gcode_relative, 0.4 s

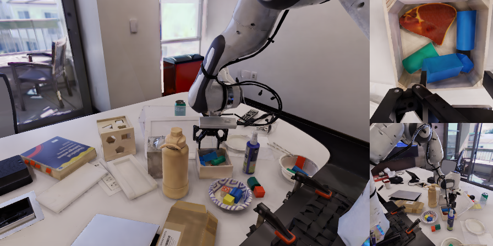R 578 -120 82, 0 2 -100, 65 76 2, 74. Camera 35 516 639, 65 -60 -47, -67 -75 2

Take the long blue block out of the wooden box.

G91 G1 X0.1 Y-0.5 Z-0.2 A0.0 B0.0 C0.0 S73.9
